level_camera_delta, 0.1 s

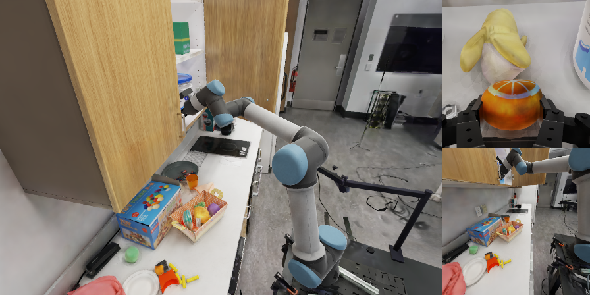R -231 431 1035, -75 62 25, 32 0 95, 46. Camera 1168, 0 49 87, 100 0 0

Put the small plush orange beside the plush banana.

R500502501500500500460
